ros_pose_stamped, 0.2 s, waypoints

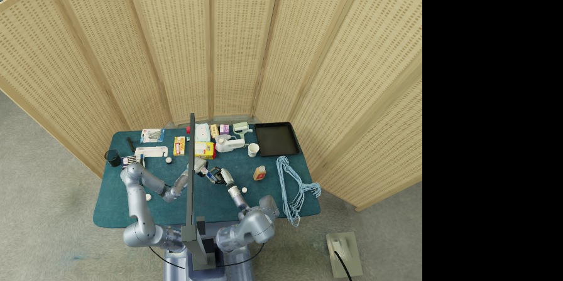R 392 -38 105, 9 99 9, 99 -9 7, 31, tips -11 96 125, -22 126 148, -25 79 87, -35 84 69, -49 88 54. L 394 -10 176, 2 -41 -91, 95 -28 15, 33, tips -13 84 132, -2 113 159, 12 71 99, 28 78 86, 43 81 74. Camera -168 -49 1384, 54 0 -84, -3 -100 -2
right_pose: {position: {x: 0.3919, y: -0.0383, z: 0.1051}, orientation: {x: -0.481, y: -0.471, z: -0.561, w: 0.482}}
right_gripper: {position: 0.0307}
right_thumb: {thumb_x: -0.0106, thumb_y: 0.0957, thumb_z: 0.1246}
right_index: {index_x: -0.0219, index_y: 0.1256, index_z: 0.1479}
right_middle: {middle_x: -0.0252, middle_y: 0.0786, middle_z: 0.0868}
right_ring: {ring_x: -0.0353, ring_y: 0.0838, ring_z: 0.0687}
right_little: {little_x: -0.0487, little_y: 0.0880, little_z: 0.0543}
left_pose: {position: {x: 0.3942, y: -0.0099, z: 0.1756}, orientation: {x: 0.791, y: 0.575, z: -0.112, w: 0.175}}
left_gripper: {position: 0.0328}
left_thumb: {thumb_x: -0.0126, thumb_y: 0.0840, thumb_z: 0.1317}
left_index: {index_x: -0.0016, index_y: 0.1135, index_z: 0.1587}
left_middle: {middle_x: 0.0125, middle_y: 0.0706, middle_z: 0.0986}
left_ring: {ring_x: 0.0283, ring_y: 0.0780, ring_z: 0.0859}
left_little: {little_x: 0.0427, little_y: 0.0811, little_z: 0.0737}

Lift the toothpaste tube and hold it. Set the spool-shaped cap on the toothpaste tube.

right_pose: {position: {x: 0.3909, y: -0.0383, z: 0.1029}, orientation: {x: -0.483, y: -0.475, z: -0.557, w: 0.481}}
right_gripper: {position: 0.0239}
right_thumb: {thumb_x: -0.0106, thumb_y: 0.0956, thumb_z: 0.1248}
right_index: {index_x: -0.0219, index_y: 0.1255, index_z: 0.1479}
left_pose: {position: {x: 0.3918, y: -0.0070, z: 0.1724}, orientation: {x: 0.853, y: 0.479, z: -0.100, w: 0.183}}
left_gripper: {position: 0.0278}
left_thumb: {thumb_x: -0.0126, thumb_y: 0.0839, thumb_z: 0.1319}
